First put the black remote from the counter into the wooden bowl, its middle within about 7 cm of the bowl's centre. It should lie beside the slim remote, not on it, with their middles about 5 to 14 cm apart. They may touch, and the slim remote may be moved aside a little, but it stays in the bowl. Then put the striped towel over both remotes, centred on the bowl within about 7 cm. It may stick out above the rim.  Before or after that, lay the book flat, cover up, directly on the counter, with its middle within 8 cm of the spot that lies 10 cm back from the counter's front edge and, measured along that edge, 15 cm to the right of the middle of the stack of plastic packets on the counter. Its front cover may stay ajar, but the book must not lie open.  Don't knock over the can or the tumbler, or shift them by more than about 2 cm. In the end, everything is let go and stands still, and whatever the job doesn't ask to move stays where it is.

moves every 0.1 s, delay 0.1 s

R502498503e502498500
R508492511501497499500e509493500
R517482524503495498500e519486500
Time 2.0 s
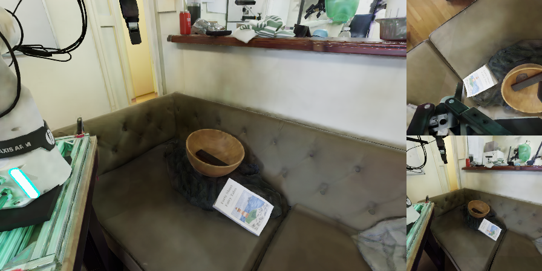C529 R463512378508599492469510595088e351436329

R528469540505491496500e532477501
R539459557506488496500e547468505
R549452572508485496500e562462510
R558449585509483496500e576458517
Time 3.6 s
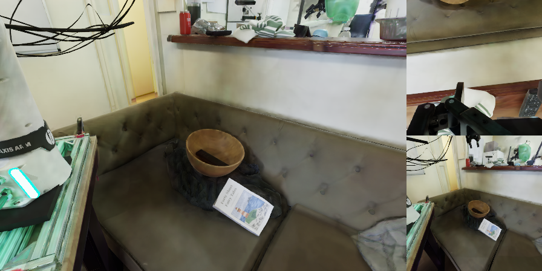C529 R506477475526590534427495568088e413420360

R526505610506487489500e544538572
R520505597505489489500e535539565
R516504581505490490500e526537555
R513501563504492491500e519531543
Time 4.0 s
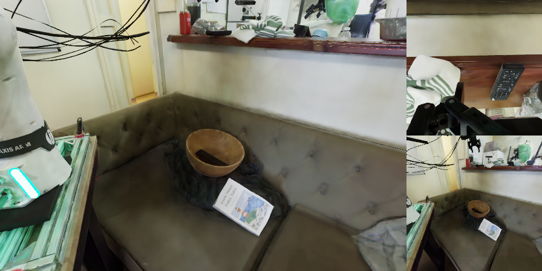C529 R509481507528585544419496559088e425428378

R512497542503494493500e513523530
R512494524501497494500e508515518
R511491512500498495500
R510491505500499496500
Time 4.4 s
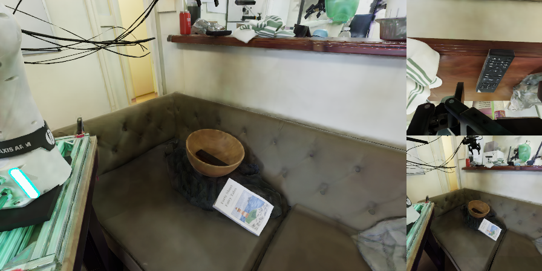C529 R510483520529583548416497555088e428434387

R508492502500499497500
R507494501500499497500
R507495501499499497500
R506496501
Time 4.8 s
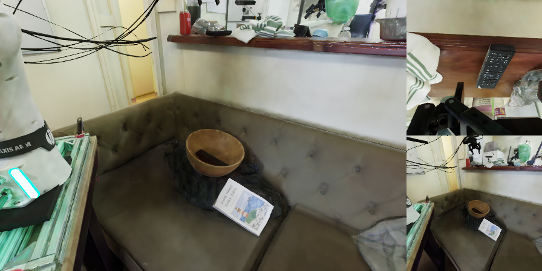C529 R511481520530582549416498555088e429435388

R504498501
hold
hold
hold
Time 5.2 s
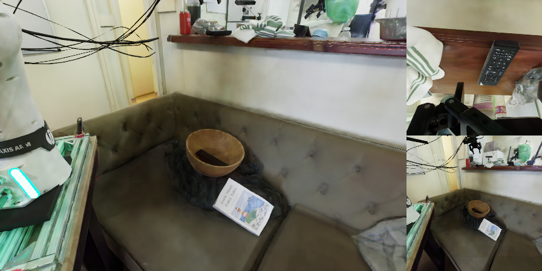C529 R512481521531582549416500554088e429436388

R499500498
R499500498
R499500498
hold
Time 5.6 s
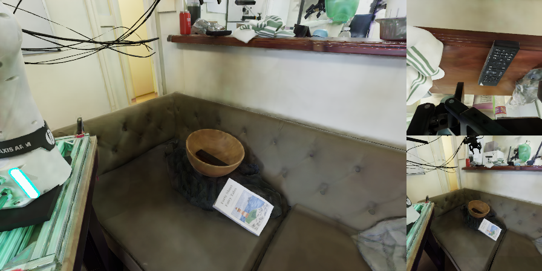C529 R512481521531582548416500554088e429436388

hold
R502510510502503499492
R505519521503505498492
R506522525504506498494
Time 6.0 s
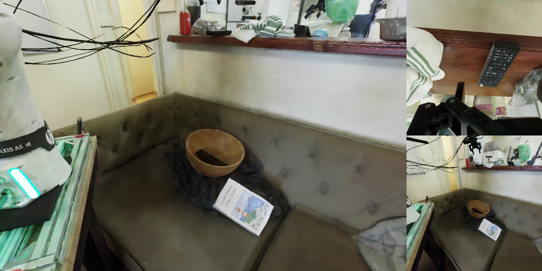C529 R512482521531582548416501554083e429437389

R509526534506508497500
R513527538508510496500
R513522535507509497500
R513523537508509496500
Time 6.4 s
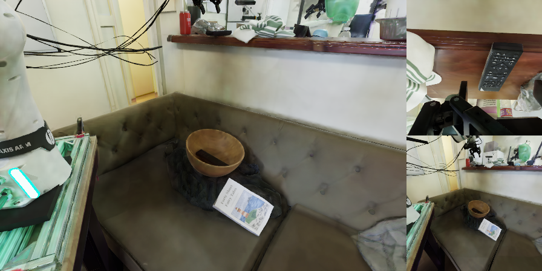C529 R514490528536580547419502559080e430442395

R514523539508510496500
R513519534508509496500
R513521534508508497500
R514521531508507497500
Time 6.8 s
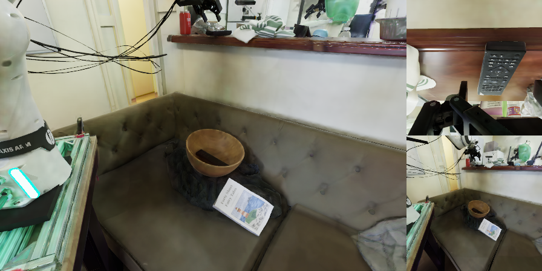C529 R516498537542577547424502565080e431450402

R513515525507506498500
R513513521506505498500
R512512518505503499500
R510507513505503499500
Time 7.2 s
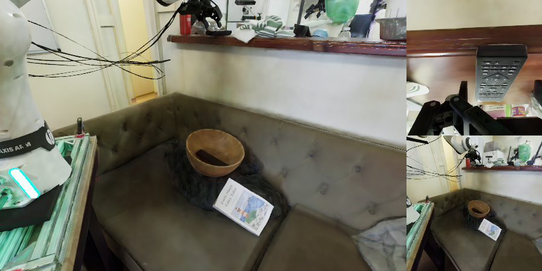C529 R518504543545576547426502567080e432457407

R510507511504503500500
R510507509504502500500
R510508509504502500500
R509507507504502501500
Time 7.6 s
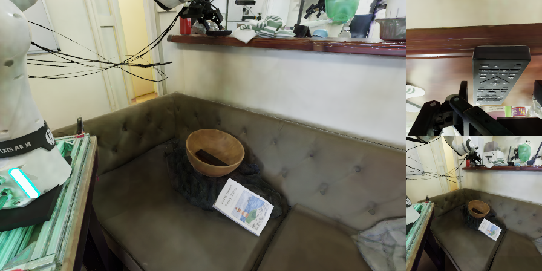C529 R519507545546575548426503568080e434462410

R509507506504502501500
R509507506504502501500
R509507506504502501500
R509508506504502501500
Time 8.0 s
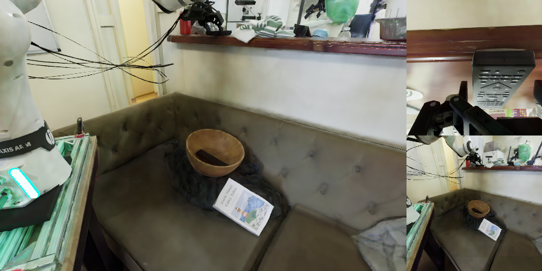C529 R520509546547574548426503568080e434465411

R508506505504502501500
R507504504504502501500
R506501503504502501500
R505500503504502501500
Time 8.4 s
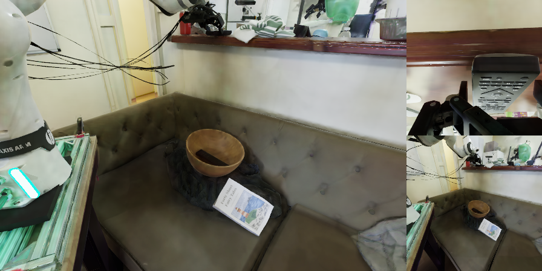C529 R521511547547574548426503568080e435467411

R505499502504502502500
R505500502504502502500
R505500502503502501500
R503501503503501501500
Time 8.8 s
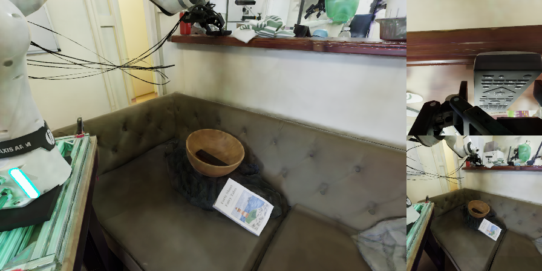C529 R522510547547574548427502569080e435467411

R500501503
R499500502
R498500501
R498499500
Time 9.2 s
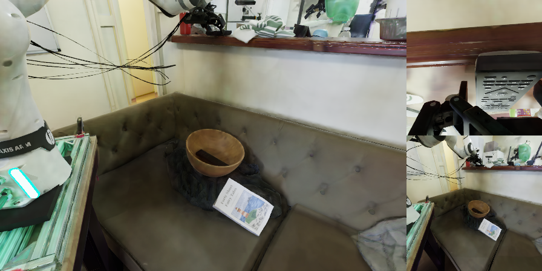C529 R523511548548573549428500569080e436468412

hold
hold
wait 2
R499500499500500501460
R499500499500500501460
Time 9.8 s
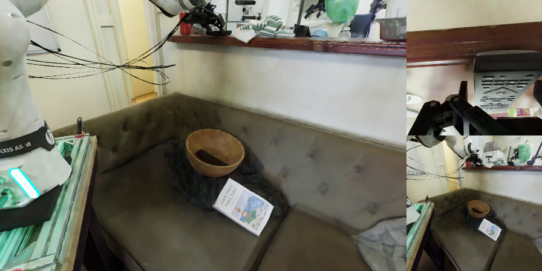C529 R523511548547573549428500569079e436468412

R499500499500500500460
R499499499499500500460
R499499499499500500460
R499500499499500500460
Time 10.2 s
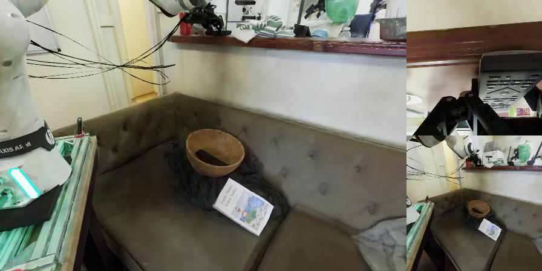C529 R523511548547573550428500569056e436468412

R499500499499500500460
R499500499499500500460
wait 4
R495489494
R491478489
R485472477498498501490
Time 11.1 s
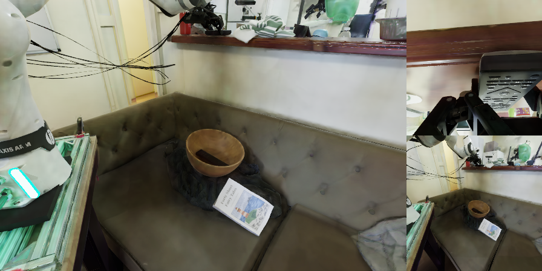C529 R522510548547573550428500569056e436467411

R479472465497497502490
R481479464497497502490
R477488458496494502490
R473496455496491503490
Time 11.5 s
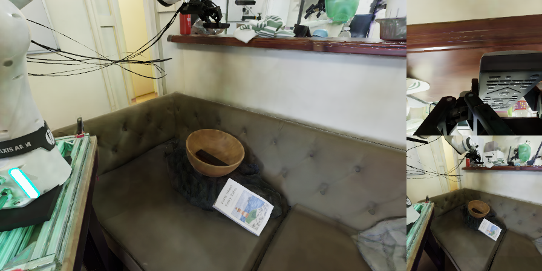C529 R519501542546574549427500568056e433456406

R470501451496489503490
R474502458497491502490
R474501456497491502490
R472500454497490502490
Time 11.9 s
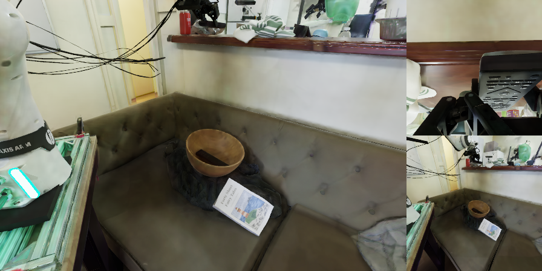C529 R513501531540578548422501563056e430444398

R471500451497489503490
R477499459499491502490
R480503457499490501490
R482508456499489501490
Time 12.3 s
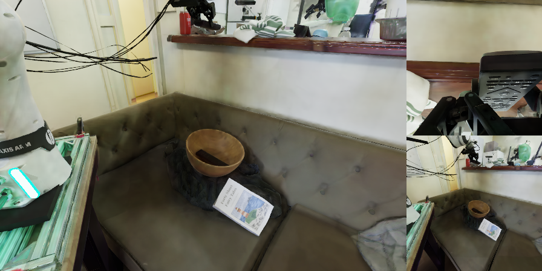C529 R507502520533582548417500556056e427435388

R482513452498487500490
R488509463499490499490
R492513465501488497490
R495519466503485494490
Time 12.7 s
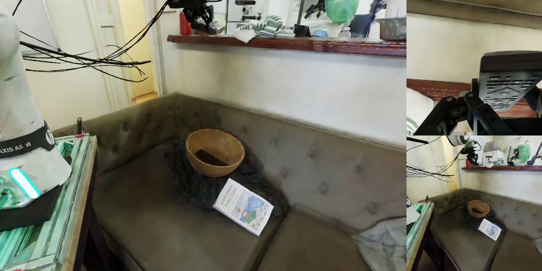C529 R503506509525584548412500547056e425430381

R498523467503484493490
R504529466503484492490
R507531468503484492490
R509532469503483491490
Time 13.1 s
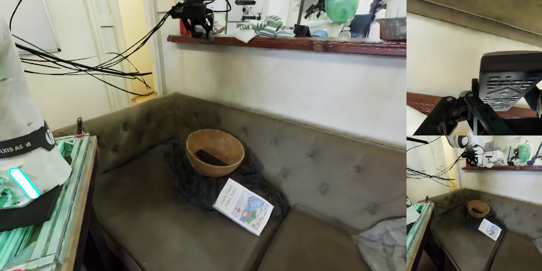C529 R502515501520582553405502532056e426428376

R508521477503488492490
R510522479503488492490
R511525480503487492490
R514532478503485492490
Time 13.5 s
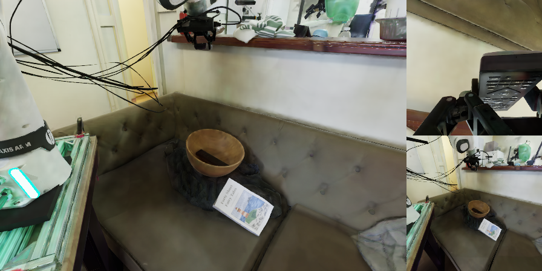C529 R503524493514581557402505518056e428428374

R515526482502489492490
R518528482502489492490
R517530482503488492490
R517534480503487492490
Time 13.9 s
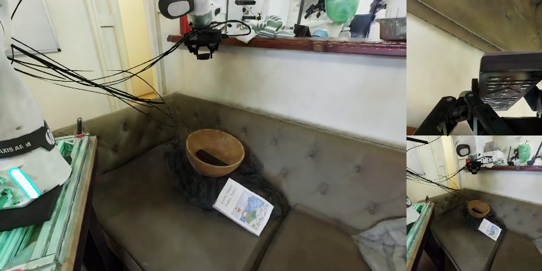C529 R504533487509579560400509503056e433429372

R517527484502490493490
R518529483502490492490
R517530483502488492490
R517534480503487492490
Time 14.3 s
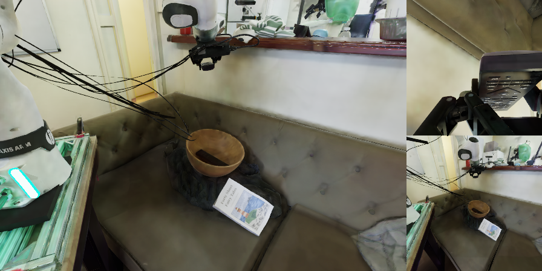C529 R506543481504578562401514490056e440432370

R517527484502490493490
R517529483503490494490
R517531482503488493490
R517534481503486493490
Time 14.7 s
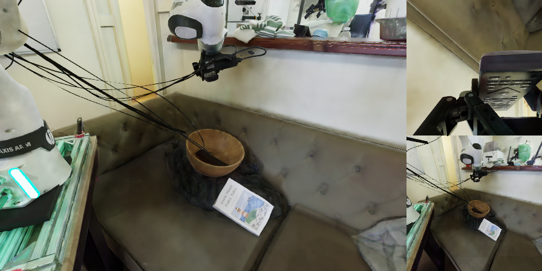C529 R509553475500577563404519477056e447436367

R515526485503489495490
R515528485503489495490
R516528485503487495490
R518532483503485494490
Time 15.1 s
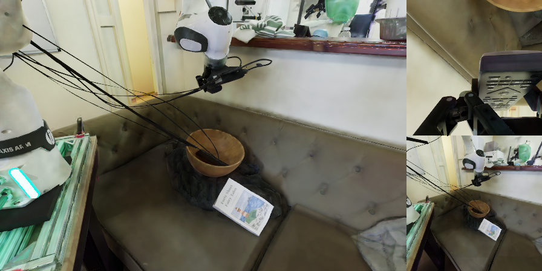C529 R511563468496577564409523466056e455440364

R518525488503488495490
R520528486503487495490
R520531484503486494490
R521536481503484494490
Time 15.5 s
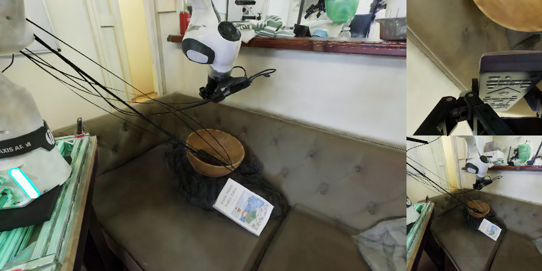C529 R512572463490576564415527454056e461446361

R519530484502488495490
R520532483502488495490
R519534482502486494490
R520536481502485494490
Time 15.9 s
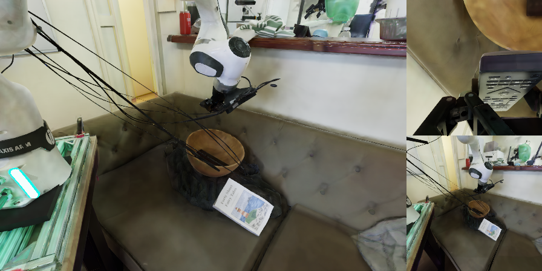C529 R515581457484576564423531444056e467452358

R519530484502488495490
R518528485502489495490e520531483
R517525487502490495490e519530482
R516522489502491496490
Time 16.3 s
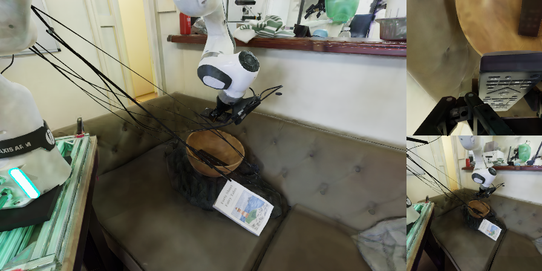C529 R517591452479576562433535435056e471459355

R515518492503493497490
R514514494503494497490
R513511495502494497490e511522483
R512510495502495497490e511521482
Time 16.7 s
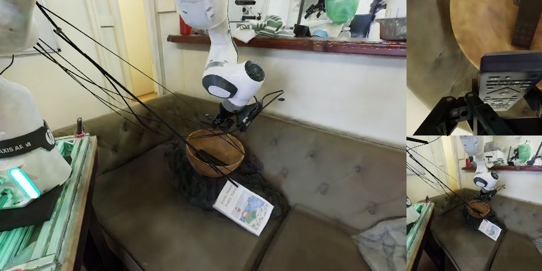C529 R518596449477576561439537430056e474464352

R512509496502496498490
R512508496
R512508497501498499490
R511505498e507517485
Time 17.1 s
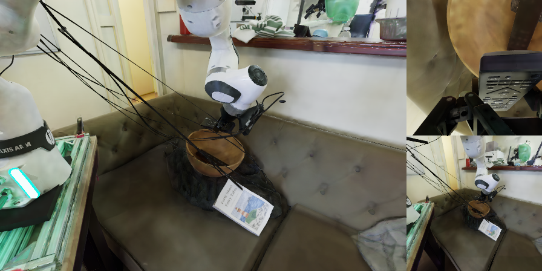C529 R519599447475576560443538428056e476468349

R510503499e506515486
R510501500
R511500500
R511500501
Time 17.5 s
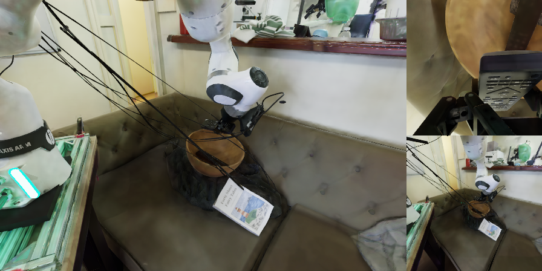C529 R519600447474576560445539426056e477470347

R509500501
R505500501
R502501500
hold
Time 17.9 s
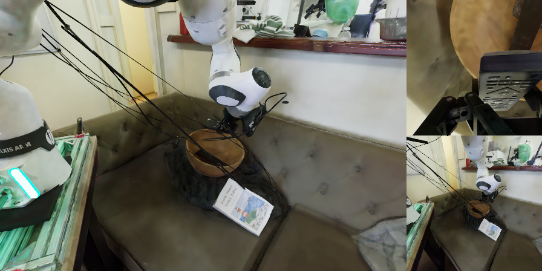C529 R522600447475576560444539427056e478471346

hold
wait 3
R502514503501500499490
R505528507502499498490
R506532508
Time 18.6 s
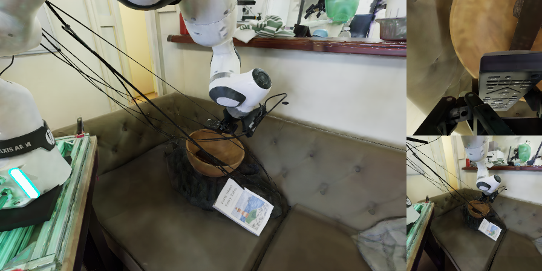C529 R522601447475575561444539427056e478473346

R509542510502499497490
R511548512502499496490e511551504
R511543510502499495490e509547502
R512546512502500496490
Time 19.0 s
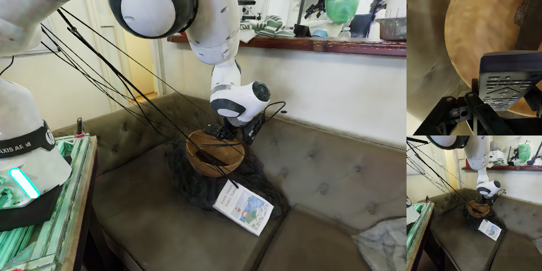C529 R523611449474574562445541427056e481483346

R513546514503501497490
R512538514503500497490
R512541515503500496490e501549508
R512541514503499495490e499549509
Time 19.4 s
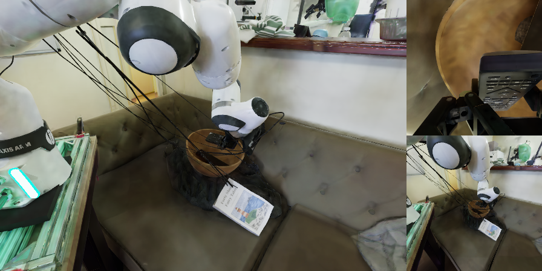C529 R525622451475573563445543428056e482495347

R511539514503499496490
R510536512502500497490
R508531512501500497490
R506521510501499497490
